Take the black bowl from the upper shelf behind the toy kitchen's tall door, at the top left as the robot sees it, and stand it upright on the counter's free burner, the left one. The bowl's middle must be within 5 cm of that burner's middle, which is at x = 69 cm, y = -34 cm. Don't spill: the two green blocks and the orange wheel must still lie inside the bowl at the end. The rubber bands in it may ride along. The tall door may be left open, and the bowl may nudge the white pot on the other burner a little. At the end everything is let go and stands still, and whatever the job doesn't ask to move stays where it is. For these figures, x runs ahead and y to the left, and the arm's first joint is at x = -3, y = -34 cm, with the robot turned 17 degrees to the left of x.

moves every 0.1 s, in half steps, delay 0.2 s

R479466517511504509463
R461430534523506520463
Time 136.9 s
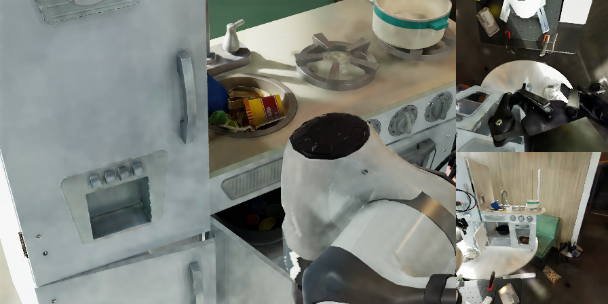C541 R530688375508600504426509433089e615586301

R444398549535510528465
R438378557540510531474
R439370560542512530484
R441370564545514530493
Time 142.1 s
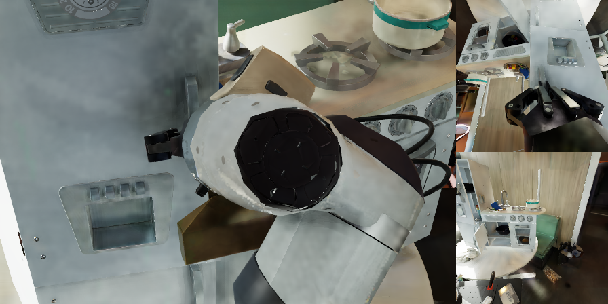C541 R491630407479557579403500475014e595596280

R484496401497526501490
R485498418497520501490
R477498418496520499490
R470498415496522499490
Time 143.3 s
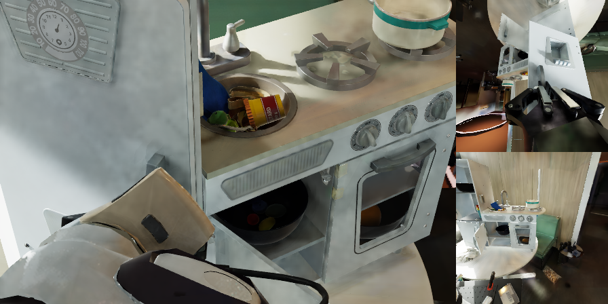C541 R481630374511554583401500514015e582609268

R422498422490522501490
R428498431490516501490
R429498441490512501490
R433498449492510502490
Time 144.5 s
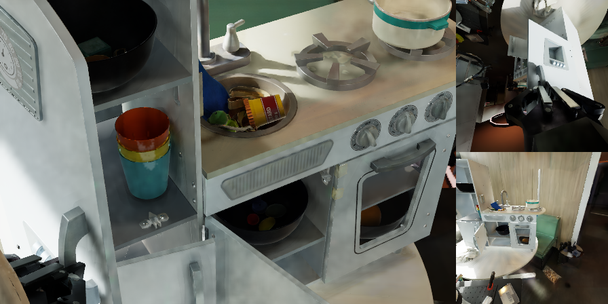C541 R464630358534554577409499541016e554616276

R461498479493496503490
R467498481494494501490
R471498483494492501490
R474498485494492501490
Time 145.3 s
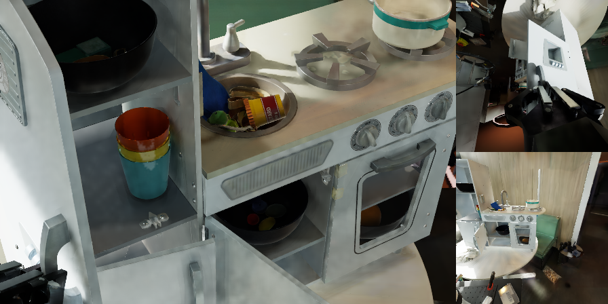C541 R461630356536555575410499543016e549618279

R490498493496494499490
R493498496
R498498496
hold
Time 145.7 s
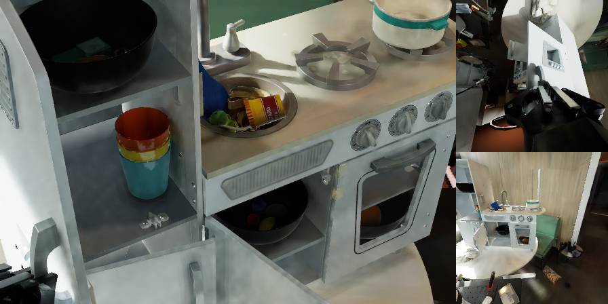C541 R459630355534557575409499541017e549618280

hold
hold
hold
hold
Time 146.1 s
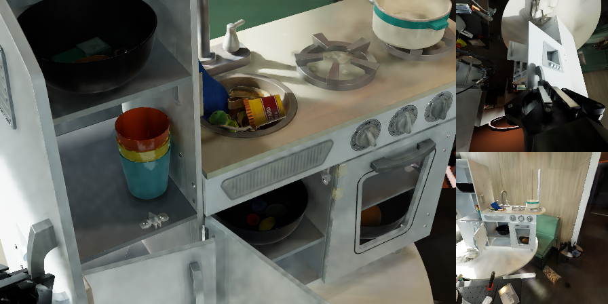C541 R458630355533558575409500541017e549618280

R503498499503500499524
R501498498503500499524
R497478472501494498524
R496462447499490497516
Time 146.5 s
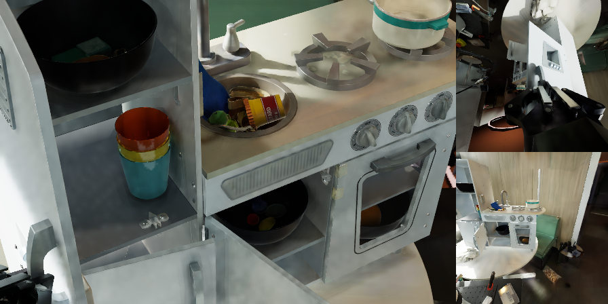C541 R458630355532558575408500540020e549618279

R525460437498482496507
R557466439497476493500
R575478451497476493500
R594492471496470492500
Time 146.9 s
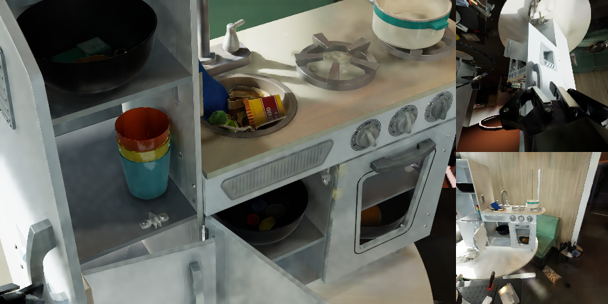C541 R456624348525557578405501530041e552618277

R603504489494466491500
R592518506492474490500
R591524529491470489500
R587522550492464487500
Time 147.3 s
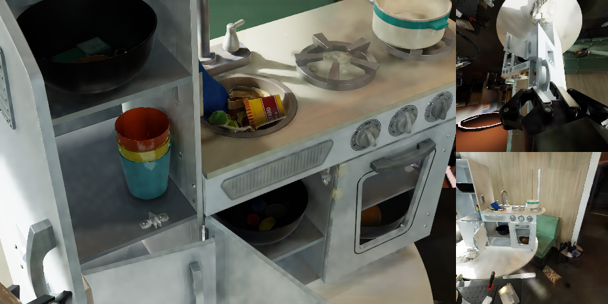C541 R466616339511556582401502512041e571614268

R582518576494460487500
R579522588493460486500
R563532582494466487500
R554534586494468487500
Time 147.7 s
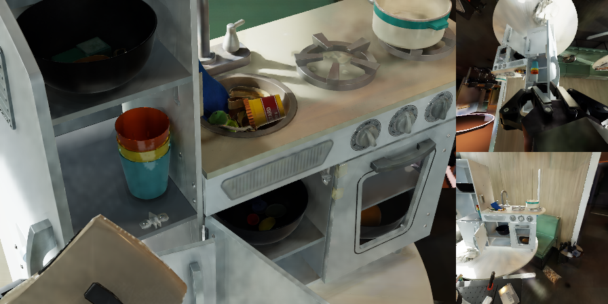C541 R477611343497557582400506492041e591609266

R544532589494466487500
R540530581496470488500
R529530586496468488500
R517530590497466486500
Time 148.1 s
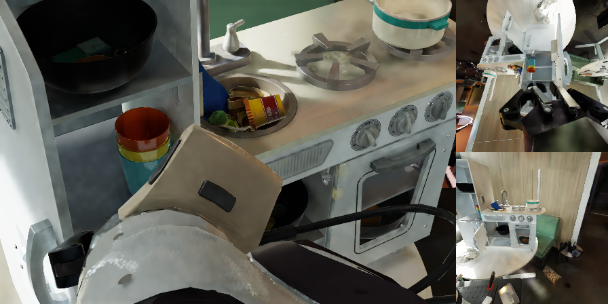C541 R484609355483559579404509473041e606605269

R509534580497470486500
R493536584494470487500
R475538584494468487500
R465538585494468487500
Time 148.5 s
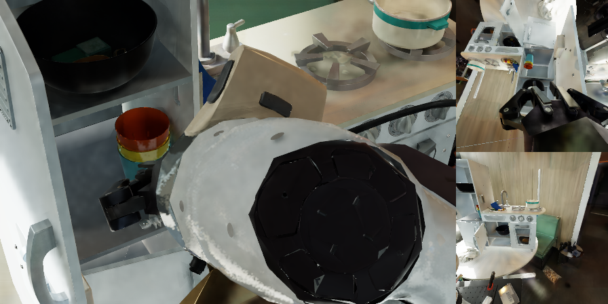C541 R487606367471560575411511456041e613601275

R451540585494470487500
R440542580494470487500
R430542576494472487500
R440542554493478488500
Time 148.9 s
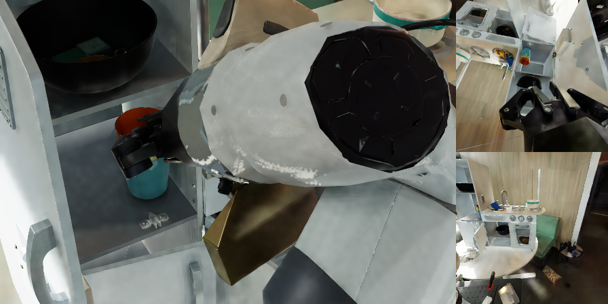C541 R484604380461561569420514442041e613595283

R436536554493480488500
R430532555493478488500
R425530563494474487500
R434532552493480488500
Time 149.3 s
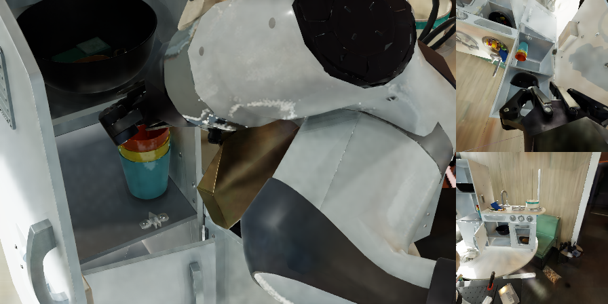C541 R477604390454562564428516433041e609589293

R430534555492478490500
R425534556492476490500
R419534557492474490500
R427536545492478490500
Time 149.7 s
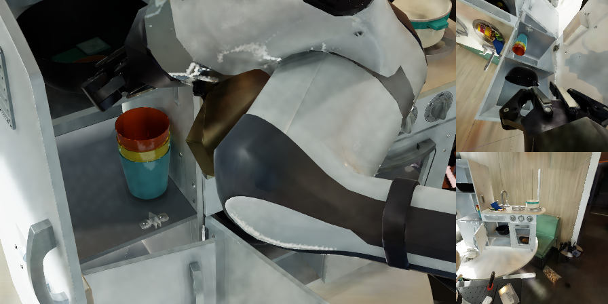C541 R471603400450563559436518426041e604584304

R430536538491480492500
R434536528490482493500
R440534522490484493500
R446536517490486493500
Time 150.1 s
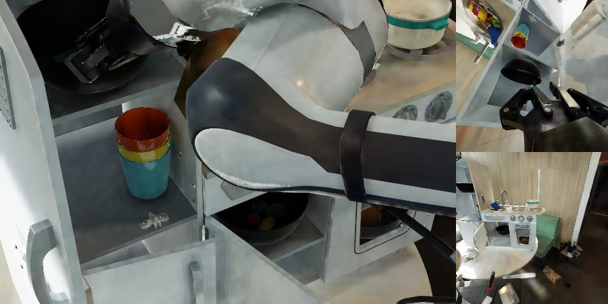C541 R464603409446565554444520420041e599581314

R450536510490488493500
R455538506490488493500
R458540501490490493500
R462540499490492493500
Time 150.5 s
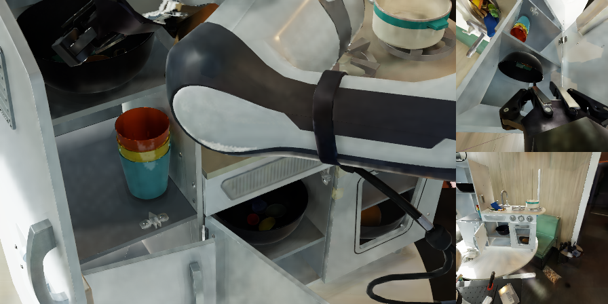C541 R460602414443565550449520416041e595580320

R462540499490492493500
R465540499490492493500
R468542494490494493500
R473544490490494493500
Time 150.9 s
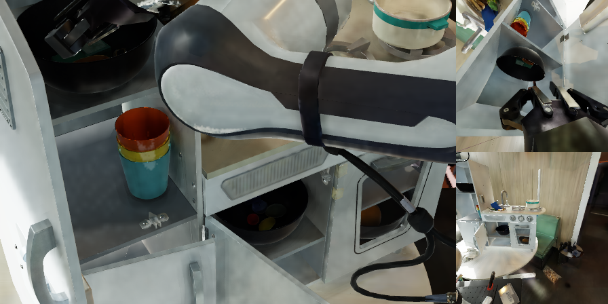C541 R457601417442565549452521415041e593580323

R476544486490496493500
R478544483489496495500
R479544481489498495500
R480544482490498493500
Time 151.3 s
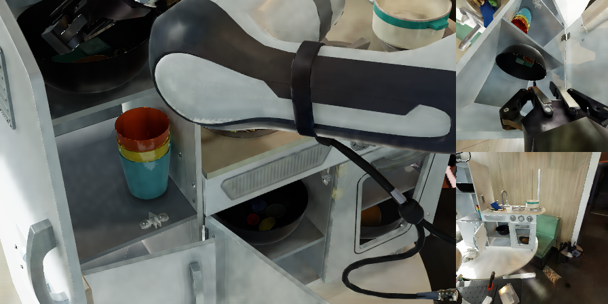C541 R456601418441565548454521414041e592580325

R484540485490498493500
R489526491493500496500
R496512495
hold
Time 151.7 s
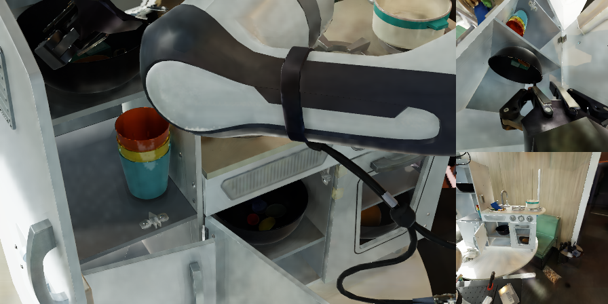C541 R454606416442568544456519412041e591580326

R503496499
R503496499
hold
hold
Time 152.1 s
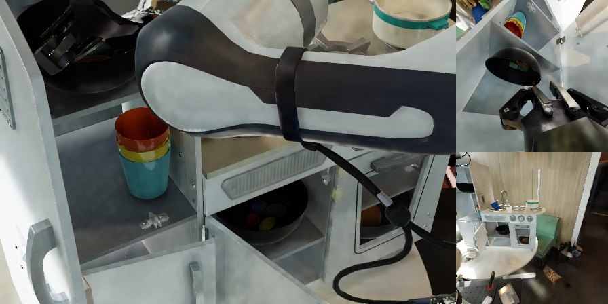C541 R453607416442569544456518412041e591580327

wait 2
R490518512
R477532523
R469542532
R470534531
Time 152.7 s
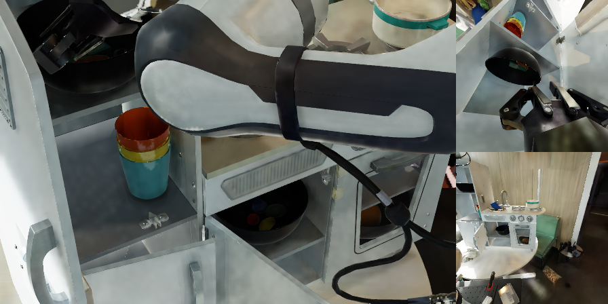C541 R453607416442569543455517412041e590581327

R469524532
R472516532505500503500
R473512530505500503500
R476510530508500503500
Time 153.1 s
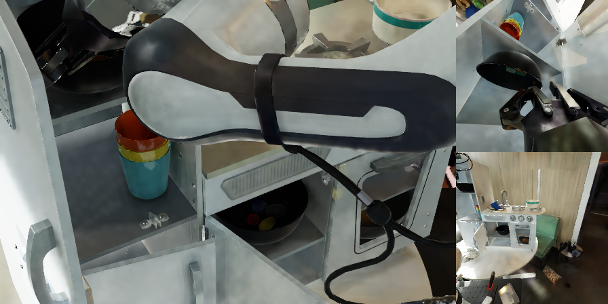C541 R450614418443571542456516412041e587581330

R477510528508502503500
R480508527508502503500
R479508525508500503500
R481506526508500503500
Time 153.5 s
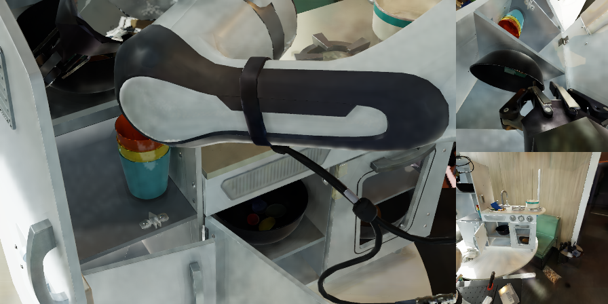C541 R448616420443571542455516412041e585581333

R482504524506500502500
R486500522505500503500
R488498518507500504500
R492496516507500504500
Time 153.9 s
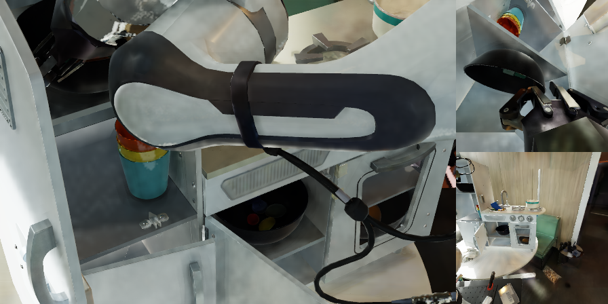C541 R446618422443571542455516412041e584582334

R493494514508500503500
R494496513506500502500
R494496513506500502500
R494496513
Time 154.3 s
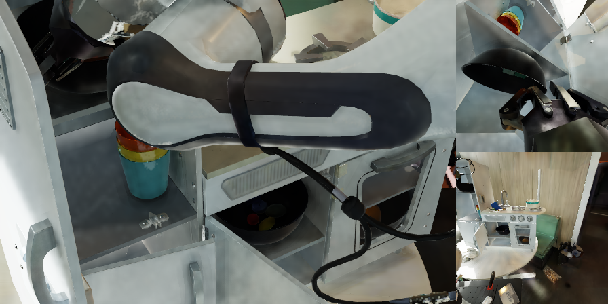C541 R446618422443571542455516412041e583582335

R494498508
R497500505
hold
hold
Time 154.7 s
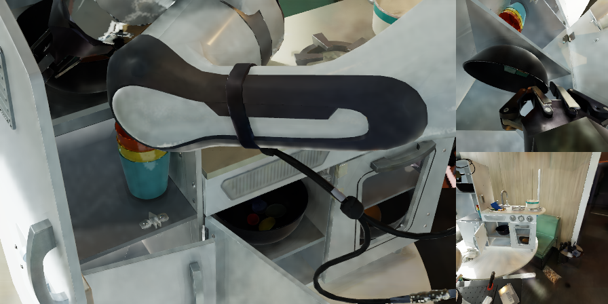C541 R445618424443569543455518412041e583582335

hold
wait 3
R500500500500500500460
R500500500500500500460
R500500500500500500462
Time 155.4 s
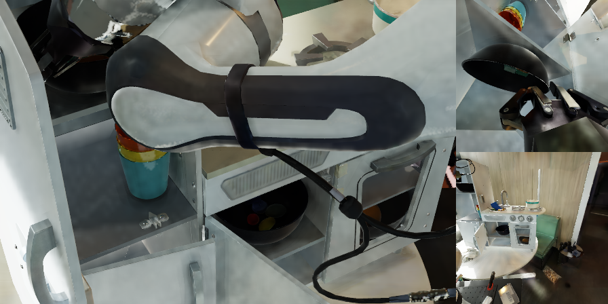C541 R445618424442569544455518412039e583582336

R500500500500500500472
R500500500500500500481
R500500500500500500490
R500484500500500500493
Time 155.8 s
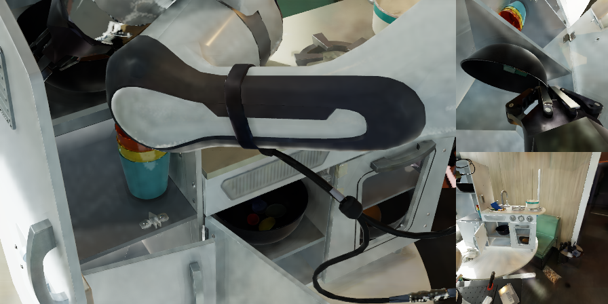C541 R445618424442569544455518412009e583582336

R503468499500500500493
R503468499500500500494
R503476499
R504488498
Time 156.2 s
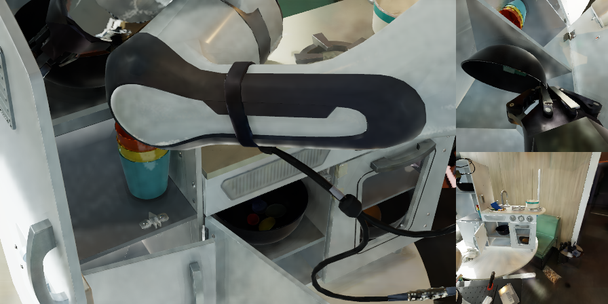C541 R444617424442569544455518413007e583582336

R507496497
R507498497
R507498497
R504496498
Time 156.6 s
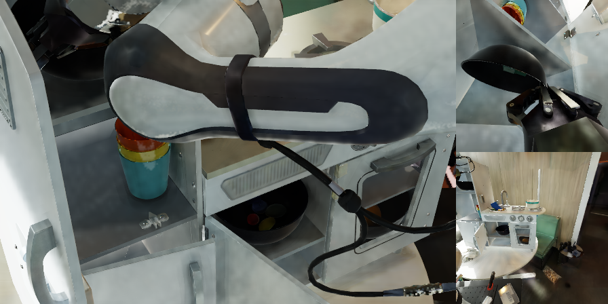C541 R444614424442568544455518413007e583582336

R504496498
R501498498
R501500498
hold
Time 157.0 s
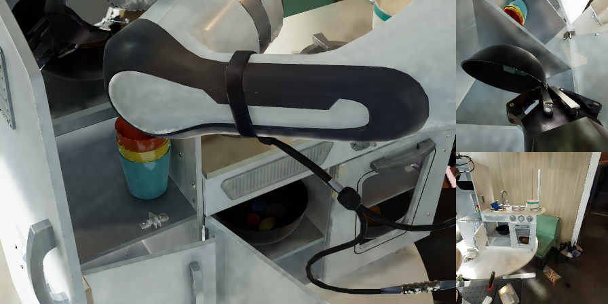C541 R445614424442569544455518413007e583582336

hold
R516498472
R531498446
R540498428
R552502410
R562504402
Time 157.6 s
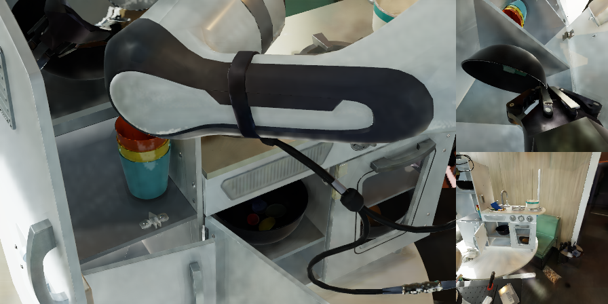C541 R445613422442569544455518412007e584582334

R563508408
R572510409
R577512412
R578512418
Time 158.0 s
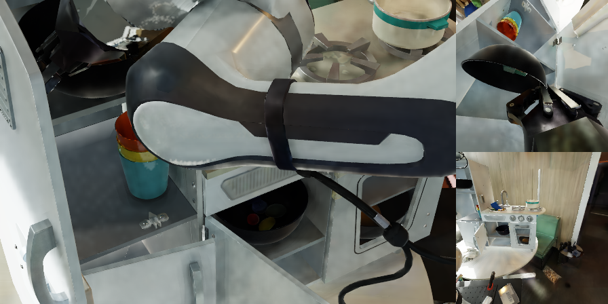C541 R451611410442569544456519412007e591581325

R590512430
R602512443
R613512452
R592514465
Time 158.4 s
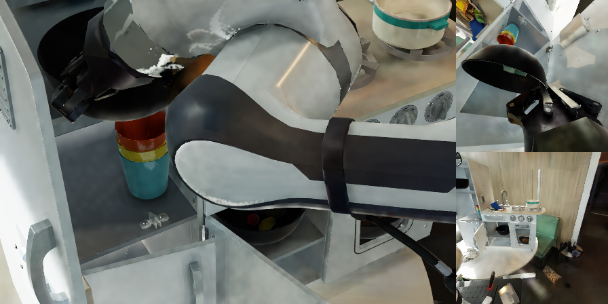C541 R459611400443569544456519412007e600581316

R594514471
R596516475
R605516478
R590514480
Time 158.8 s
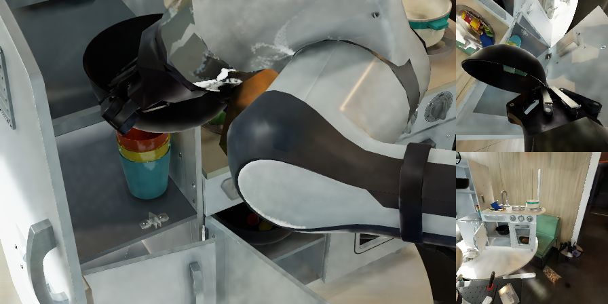C541 R472611396443569545454519413007e610583308

R592514491499500502494
R593518501
R598522512499502502494
R580522510
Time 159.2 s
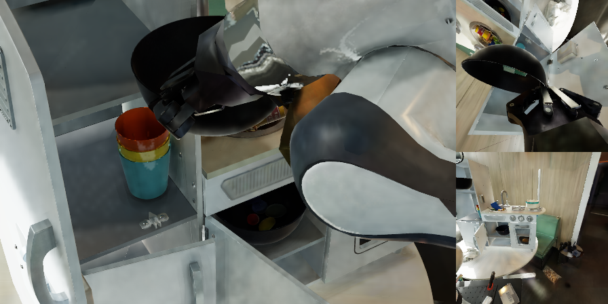C541 R485611395444569546453519414007e619587302

R571524523498502503494
R564526537498504503494
R565528555498506503494
R552526549501506503494
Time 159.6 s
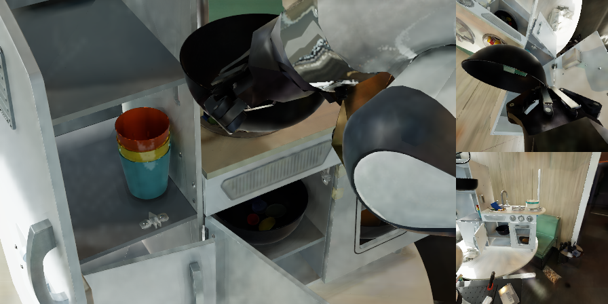C541 R496612399446570547451519415007e624590299

R551524557501506503494
R548524565503508502494
R552524577505510503494
R541520568505508503494
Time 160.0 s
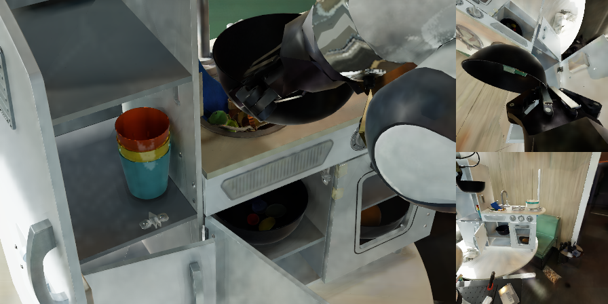C541 R504615407448571547448517417007e626590299

R538524573505508503494
R534526580506510502494
R536528591506512502494
R529526579506510502494
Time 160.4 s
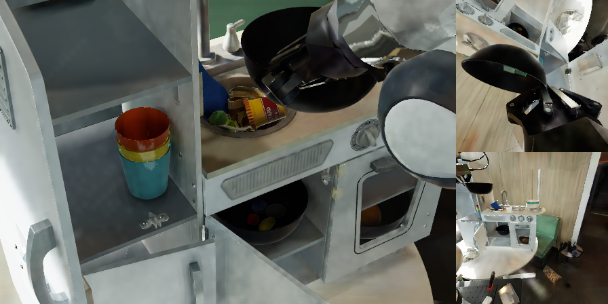C541 R511617416450571550443516419007e625590299

R526526584506510499494
R523526589506510499494
R523526599507512500494
R517520588507510500494
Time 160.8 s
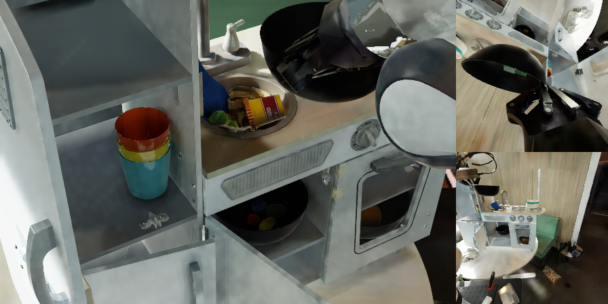C541 R516621427452571552439516423007e621588302

R512520591506510499494
R507522595506510499494
R504522606506512499494
R503520593506510499494
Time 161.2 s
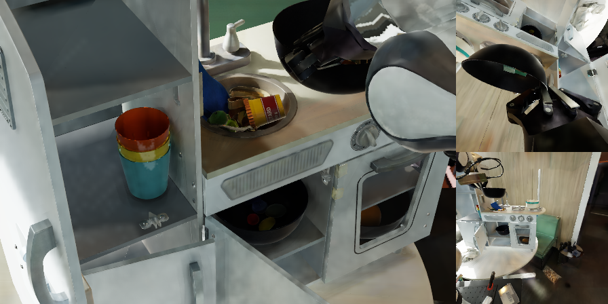C541 R519625438455570555434516426007e617585307

R499522595506510499494
R499522600507510500494
R498524609507512500494
R498522594506510499494
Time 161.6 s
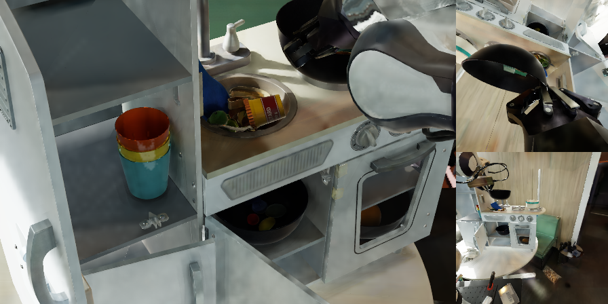C541 R520628449458571557430516430007e611582314

R497524596506512499494
R496522600506512499494
R496524608507514500494
R496520593506512499494
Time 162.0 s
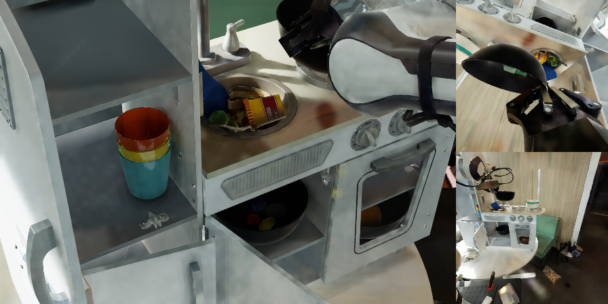C541 R521632461462571559427516433007e604581323

R498526594504512501494
R498528594506512502494
R499530595506514502494
R500528584506512502494
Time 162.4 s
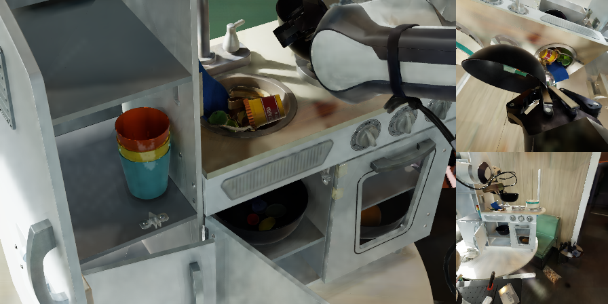C541 R521636473465571561424517437007e598580331

R501530568506508502494
R501530553506506502494
R501528542506504502494
R502526533505504503494
